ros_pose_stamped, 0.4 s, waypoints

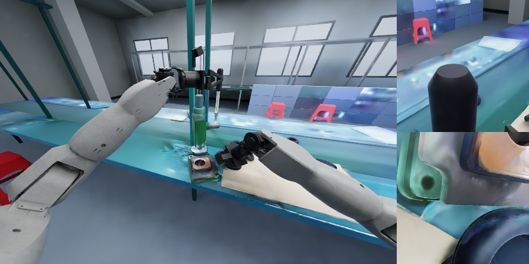R 560 -74 114, 40 33 -85, 79 34 51, 17. L 661 -14 476, 42 -91 0, -91 -42 0, 58. Base. Camera 147 59 506, 88 1 -48, 0 -100 0
right_pose: {position: {x: 0.5599, y: -0.0739, z: 0.1136}, orientation: {x: 0.513, y: 0.814, z: 0.258, w: 0.085}}
right_gripper: {position: 0.0170}
left_pose: {position: {x: 0.6612, y: -0.0139, z: 0.4759}, orientation: {x: 0.597, y: -0.380, z: 0.596, w: 0.380}}
left_gripper: {position: 0.0581}
base: {forward: 0.0000, left: 0.0000, turn_left: 0.000}

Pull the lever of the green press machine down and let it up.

right_pose: {position: {x: 0.5442, y: -0.0590, z: 0.1079}, orientation: {x: 0.511, y: 0.817, z: 0.260, w: 0.063}}
right_gripper: {position: 0.0016}
left_pose: {position: {x: 0.6636, y: -0.0217, z: 0.4756}, orientation: {x: 0.597, y: -0.382, z: 0.596, w: 0.377}}
left_gripper: {position: 0.0182}
base: {forward: -0.0001, left: -0.0001, turn_left: 0.000}
